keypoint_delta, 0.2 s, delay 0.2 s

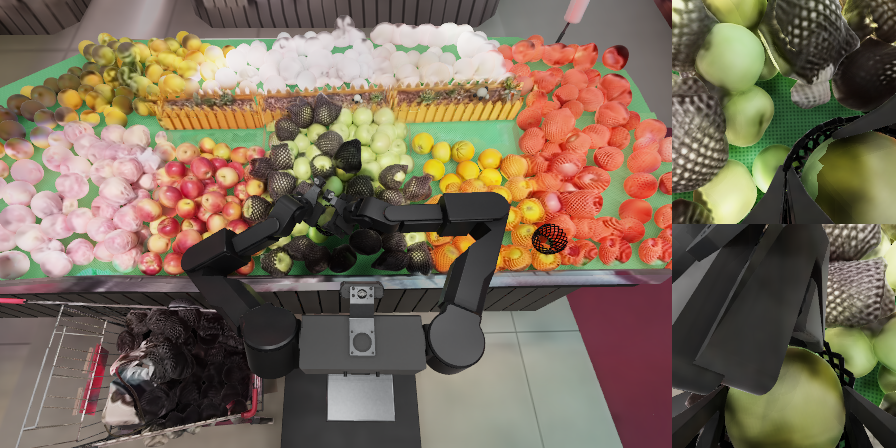R -30 975 522, -65 71 28, 39 -1 92, 74. L -65 988 557, 41 80 44, 76 -4 -64, 1. Camera 1121, -1 89 46, 100 1 0

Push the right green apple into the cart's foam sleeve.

R500503499505503504498504491 L502498498498499504505499498
